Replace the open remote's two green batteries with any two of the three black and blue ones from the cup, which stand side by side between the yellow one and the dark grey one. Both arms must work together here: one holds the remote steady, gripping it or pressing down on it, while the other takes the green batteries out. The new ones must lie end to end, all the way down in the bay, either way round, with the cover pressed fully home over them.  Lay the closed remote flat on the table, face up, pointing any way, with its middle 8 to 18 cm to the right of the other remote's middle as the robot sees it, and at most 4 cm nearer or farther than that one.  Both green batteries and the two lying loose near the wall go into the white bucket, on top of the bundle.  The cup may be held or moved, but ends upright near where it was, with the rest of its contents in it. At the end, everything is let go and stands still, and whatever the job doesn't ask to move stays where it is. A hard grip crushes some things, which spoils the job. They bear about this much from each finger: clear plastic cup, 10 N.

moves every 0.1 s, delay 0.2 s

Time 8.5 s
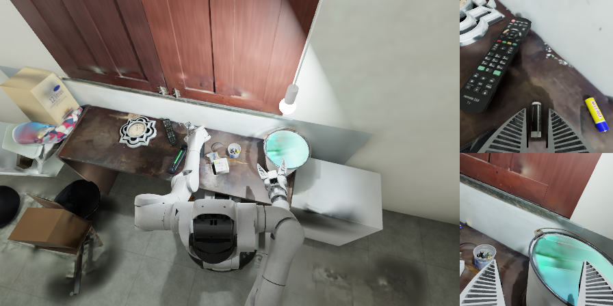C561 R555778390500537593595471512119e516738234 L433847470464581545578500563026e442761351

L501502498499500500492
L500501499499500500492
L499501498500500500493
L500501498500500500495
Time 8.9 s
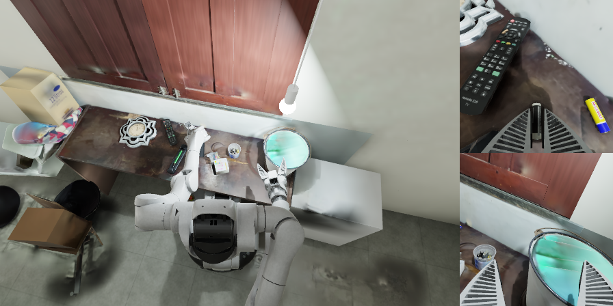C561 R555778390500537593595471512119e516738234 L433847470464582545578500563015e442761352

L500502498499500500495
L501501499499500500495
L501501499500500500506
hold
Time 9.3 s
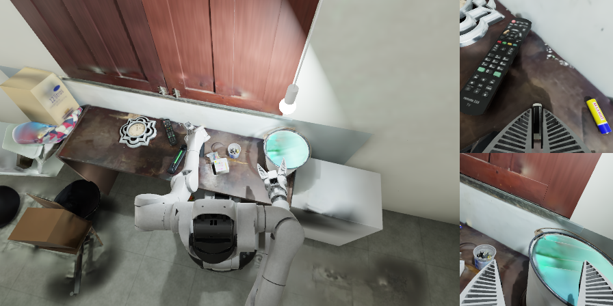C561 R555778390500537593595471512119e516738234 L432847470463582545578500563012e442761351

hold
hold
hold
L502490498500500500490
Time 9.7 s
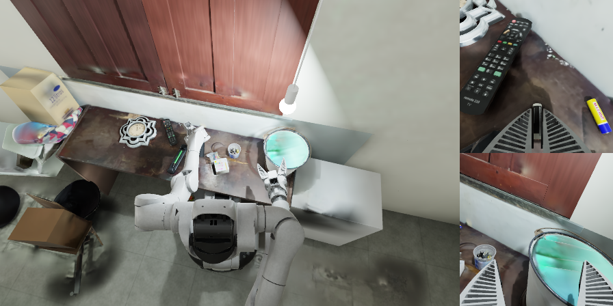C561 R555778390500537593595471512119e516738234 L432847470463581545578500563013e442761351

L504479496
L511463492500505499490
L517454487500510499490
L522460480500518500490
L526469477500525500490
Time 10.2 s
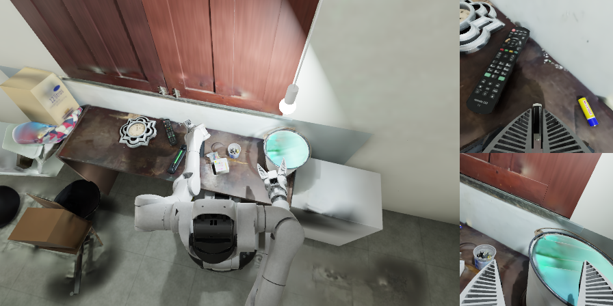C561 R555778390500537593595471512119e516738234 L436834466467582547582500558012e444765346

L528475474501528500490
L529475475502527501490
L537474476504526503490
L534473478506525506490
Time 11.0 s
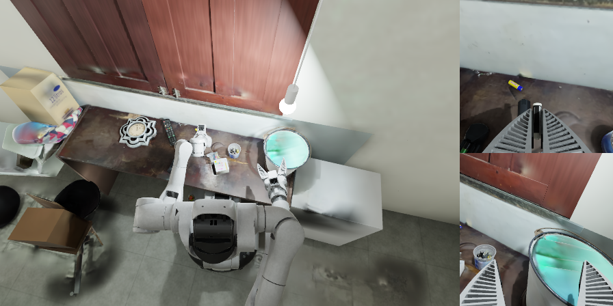C561 R555778390500537593595471512119e516738234 L469812449505575566600502490012e423771334

L553465491507524504490
L554464494505526503490
L546461504501526504490
L543461509497526505490e480422570
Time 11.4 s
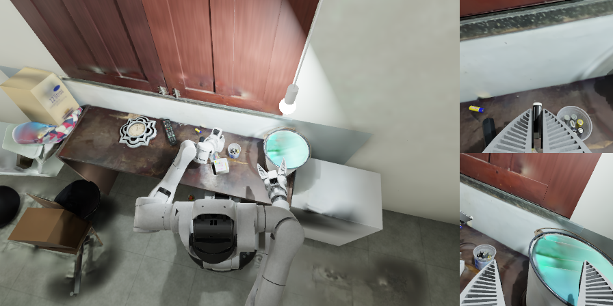C561 R555778390500537593595471512119e516738234 L496800441528570566587510452012e412760345

L533458522495523505490e490405571
L532454527493522504490
L535453526492522503490
L542457519492524504490e536388540
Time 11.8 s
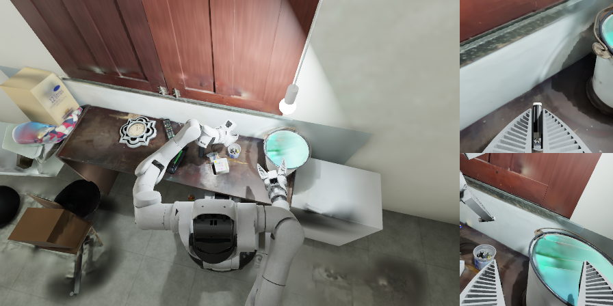C561 R555778390500537593595471512119e516738234 L513792440543577546566507426012e408736366

L557466506494524503490e548403529
L569467501497523501490e560419520
L574480489502518499490e553459510
L571492479507511496490
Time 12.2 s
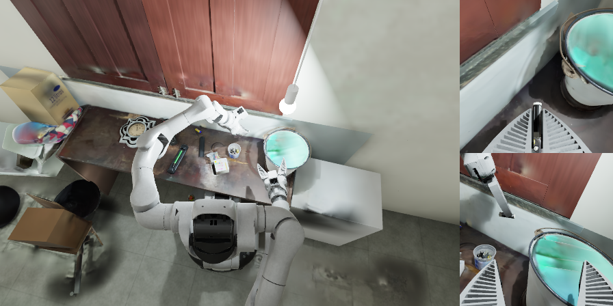C561 R555778390500537593595471512119e516738234 L533785440550584519538499408012e422706379

L566510468505508497490
L565515464503507497490e537513498
L567511465502506498490
L568507465500504498490
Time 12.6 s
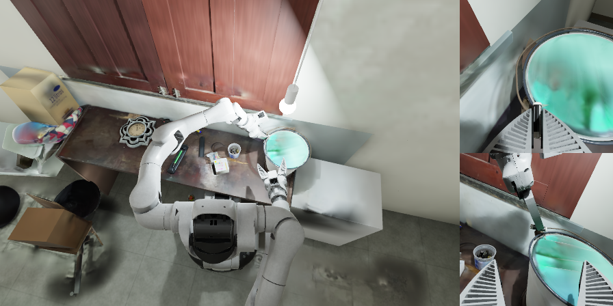C561 R555778390500537593595471512119e516738234 L558786431555581519527505404012e440701380

L565504466498502499490
L561501469496501500490
L547498476497500500490
L536495483499500500490
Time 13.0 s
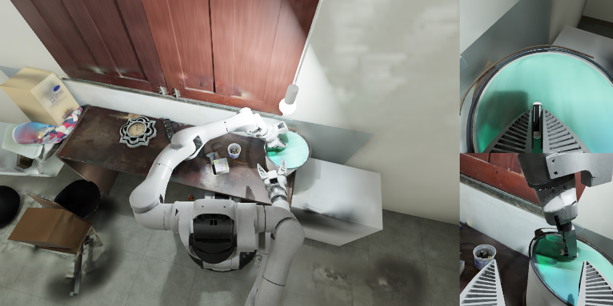C561 R555778390500537593595471512119e516738234 L579789420556581516524502403012e457702377

L520496492500500500514
L509496497500501500513
L503497501501501500511
L502497502
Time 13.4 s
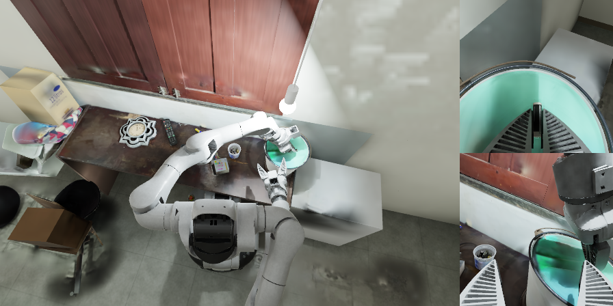C561 R555778390500537593595471512119e516738234 L590789413555582513524499403022e470699371

L502497502
L502497502
L501498502
hold
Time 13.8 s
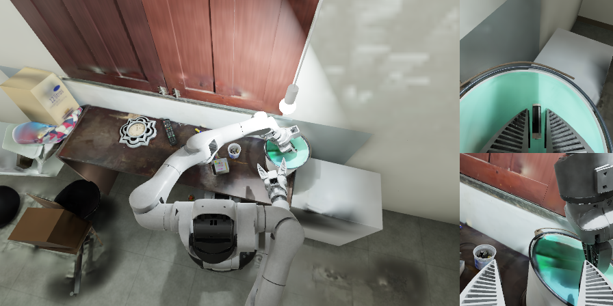C561 R555778390500537593595471512119e516738234 L591788413555582514524500403023e471698370

hold
hold
L494492503500498499527
L487484506500496499527
L466487512500494499522
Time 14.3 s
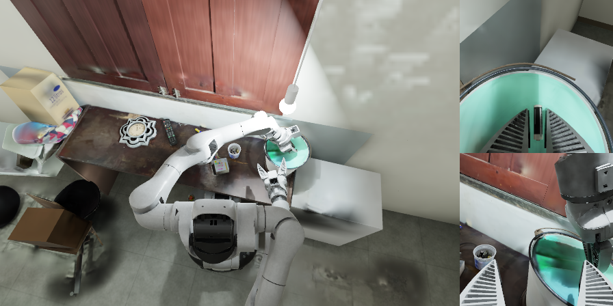C561 R555778390500537593595471512119e516738234 L591786415556581515525501403035e468699372

L450491518500492499510
L436497524500490499506e439520518
L432499526500489499500e438517512
L429499532501489499500
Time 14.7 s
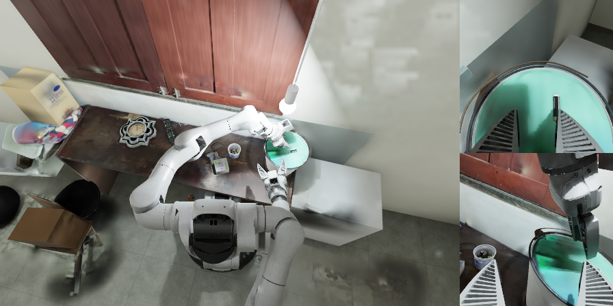C561 R555778390500537593595471512119e516738234 L575780421557580522535501406056e451704378

L429500530501489499500
L429509527500489500500
L431516525500490499500
L433524524500490499500e446508489
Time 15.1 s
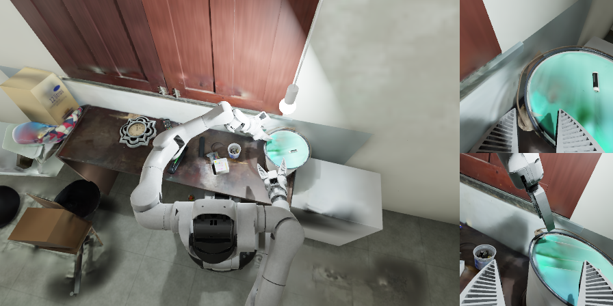C561 R555778390500537593595471512119e516738234 L549779434554578532549502413057e428711379

L435527525500490499500e449505486
L435526528501490498500
L436529527501490498500
L437533524500490499500
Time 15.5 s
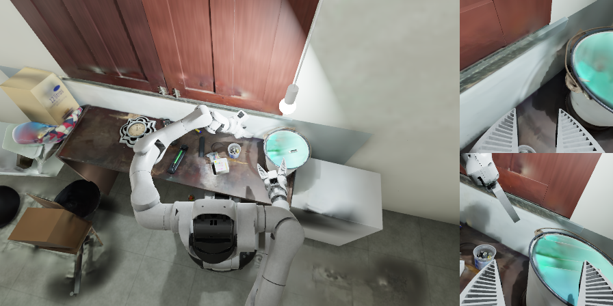C561 R555778390500537593595471512119e516738234 L524788445551576540560502420057e409715375

L438532524500490499500
L438531524501490498500
L438532524501491498500
L438533523500491498500
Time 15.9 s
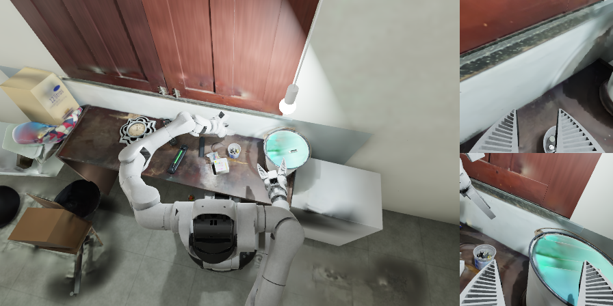C561 R555778390500537593595471512119e516738234 L500800456547574548570502429057e396719367

L437533524500490499500
L437533524500490499500e486514483
L437533523500490498500e490515484
L439537520500490498500
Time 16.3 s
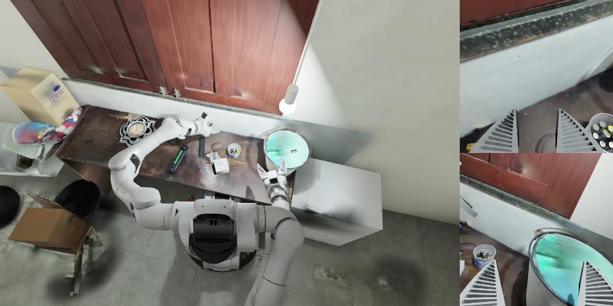C561 R555778390500537593595471512119e516738234 L476810468542572555578502438057e388723361

L439537522500491499500
L450539522500492499500
L460543521500493499500
L484539513500497499500
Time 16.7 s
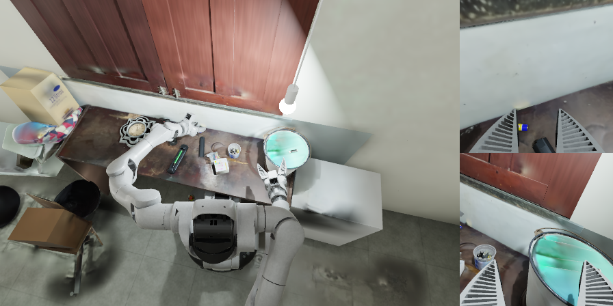C561 R555778390500537593595471512119e516738234 L452824478536571561586501448057e388727358

L499532508
L505517503
L503506500
L501501499
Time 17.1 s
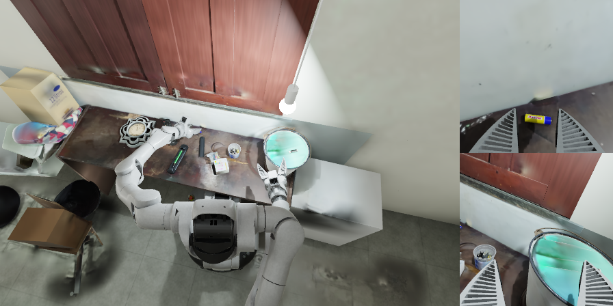C561 R555778390500537593595471512119e516738234 L448836482535570562587501451057e393731360

hold
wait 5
L502509503
L503518507
L503521506
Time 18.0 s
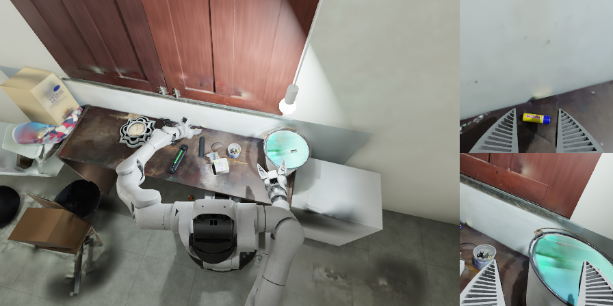C561 R555778390500537593595471512119e516738234 L449837483535570562587500451057e395732361

L504517507
L504513506
L504511505
L502505503500500500495
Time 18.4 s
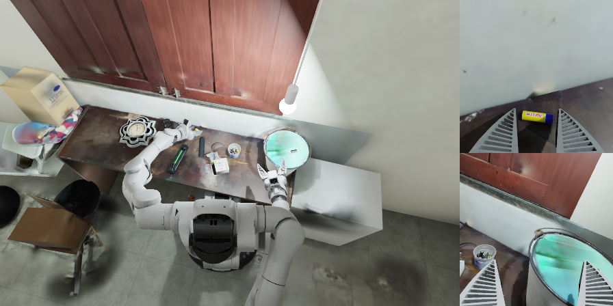C561 R555778390500537593595471512119e516738234 L450845484535571562587500451057e401735364

L501501502500500500495
L500499501500500500492
L500499501500500500492
L500499501500500500492
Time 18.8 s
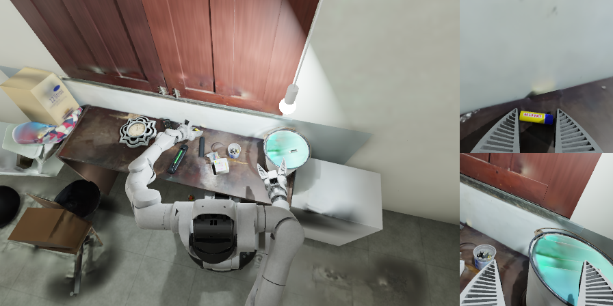C561 R555778390500537593595471512119e516738234 L450847485535571561587500451050e404735365

L499499501500500500492
L499500500500500500495
L500500500500500500495
L500500500500500500506
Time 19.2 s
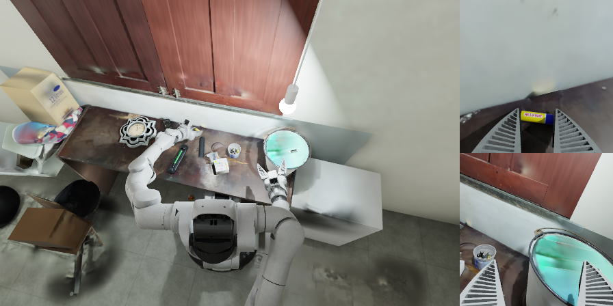C561 R555778390500537593595471512119e516738234 L450847485535571561587500451048e404735365

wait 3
R497498500499494501495 L498489497500500500490
R494496500499489502495 L497478495
R490489503499482504488e549543511 L493462490
R486487504498476505490e568556524 L491450487
